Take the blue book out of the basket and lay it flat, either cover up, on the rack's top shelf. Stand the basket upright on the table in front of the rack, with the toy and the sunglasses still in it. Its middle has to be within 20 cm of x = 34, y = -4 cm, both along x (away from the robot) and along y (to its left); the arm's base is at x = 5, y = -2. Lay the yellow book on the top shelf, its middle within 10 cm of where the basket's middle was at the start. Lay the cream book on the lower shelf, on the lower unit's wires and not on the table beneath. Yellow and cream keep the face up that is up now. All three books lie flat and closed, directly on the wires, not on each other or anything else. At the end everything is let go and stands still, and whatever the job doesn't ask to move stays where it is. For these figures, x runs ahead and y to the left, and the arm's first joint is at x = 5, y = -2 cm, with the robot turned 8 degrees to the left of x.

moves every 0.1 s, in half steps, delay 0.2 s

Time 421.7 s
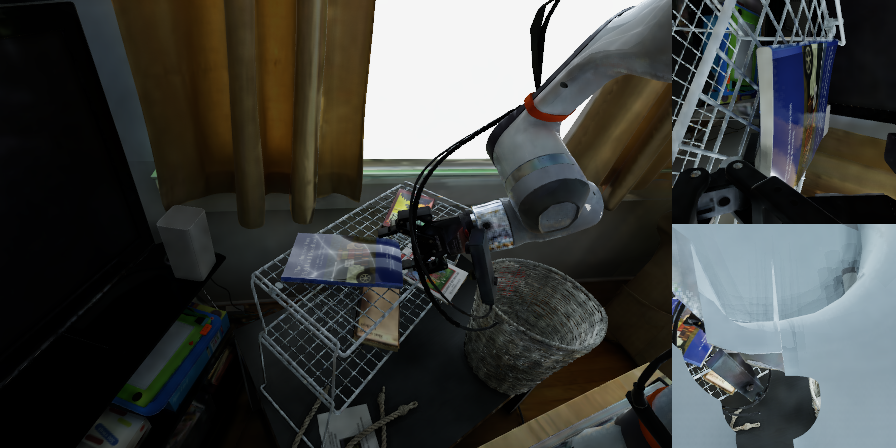C537 R528606370413548509452412504088e601472308

R539498493496506478500
R557496493497506486500
R575476488497506492500
R590456485497506494500
R598418482498506496500
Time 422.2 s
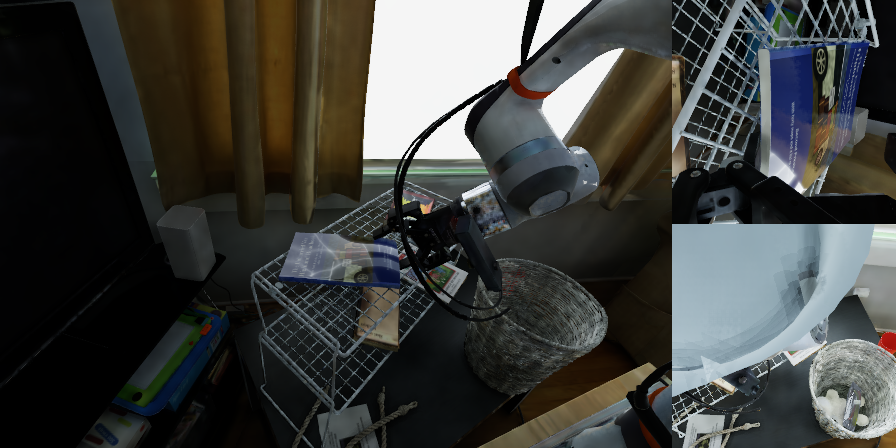C537 R531607369423563508437422506088e602470298

R602388477500506500500
R574404474500506500500
R548432474500508502500
R522466474498506500500
R510490477
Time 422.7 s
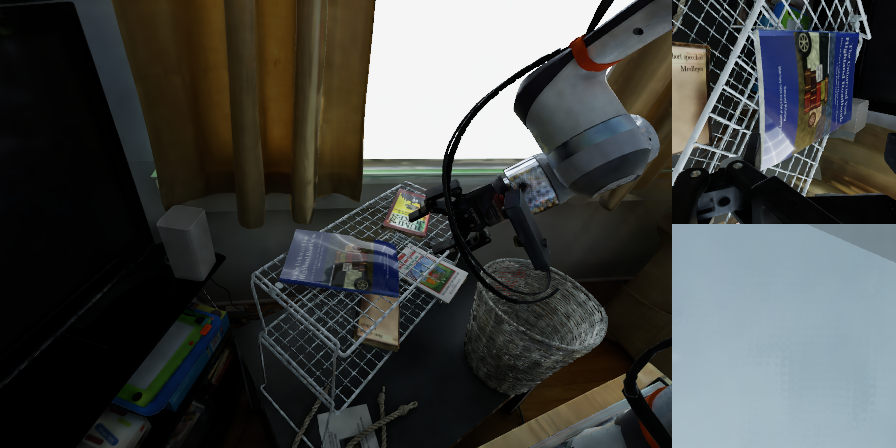C537 R546593370424564509436423506088e609469283

R507500483
R505502488
R505500490
R502498494
R502496498
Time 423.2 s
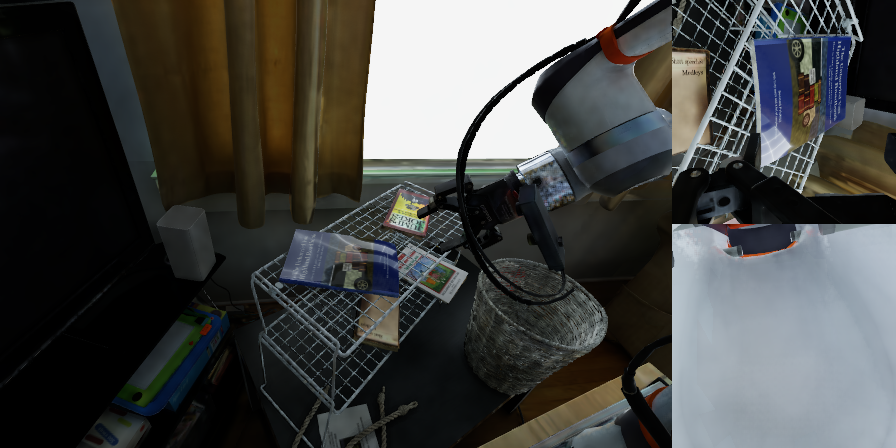C537 R547592367424564509436423508088e611469276

hold
hold
hold
hold
hold
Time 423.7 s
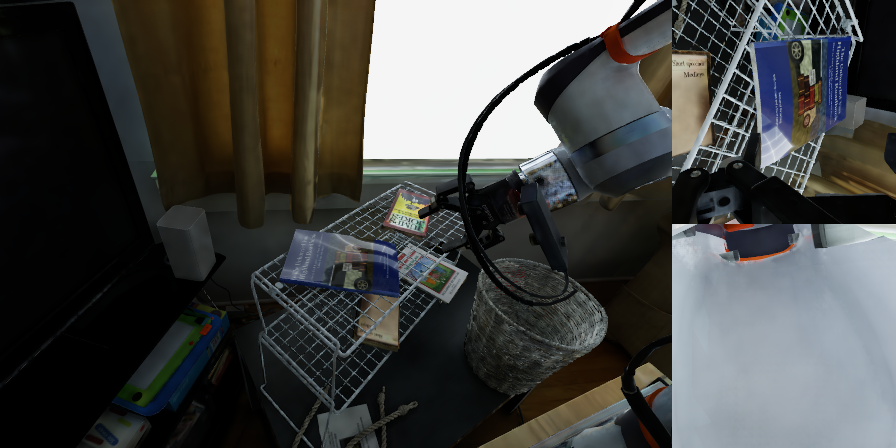C537 R547591367424565510436424509088e611470275

hold
hold
hold
hold
hold
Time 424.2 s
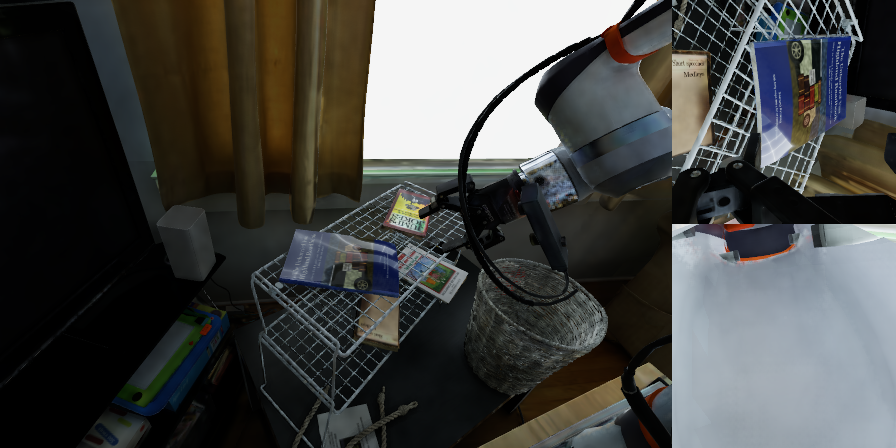C537 R547591367424565510436424509088e611470275

hold
hold
hold
hold
hold
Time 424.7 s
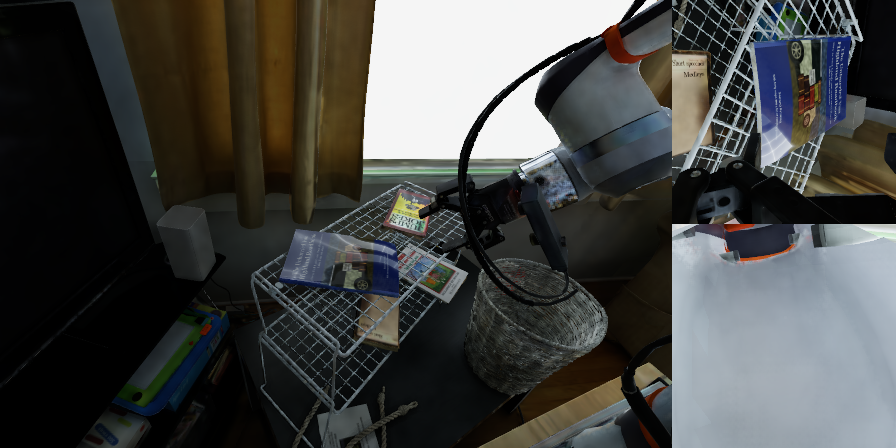C537 R547591367424565510436424509088e611470275

hold
hold
hold
hold
hold
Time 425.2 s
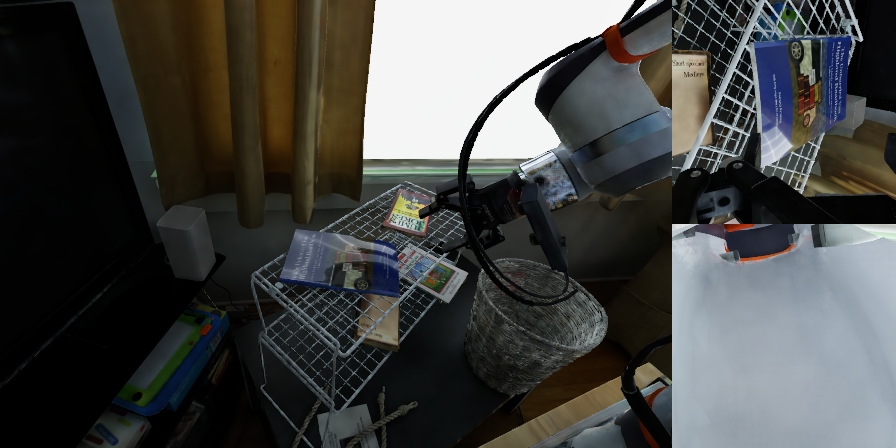C537 R547591367424565510436424509088e611470275

done
